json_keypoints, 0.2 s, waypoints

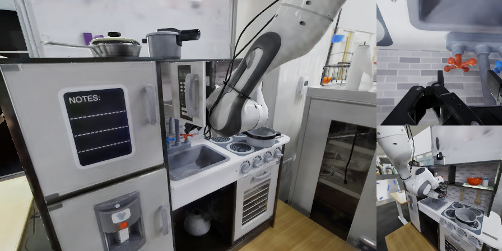R 754 -69 93, 75 9 -66, -10 99 2, 59. Camera 157 332 342, 80 -51 -30, -55 -84 -4
{"arm": {"points": [664.1, -79.4, 171.8, 757.6, -108.0, 91.7, 749.9, -29.4, 93.6]}}

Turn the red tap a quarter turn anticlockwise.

{"arm": {"points": [680.5, -77.6, 153.4, 773.1, -107.3, 72.7, 764.6, -28.8, 72.8]}}
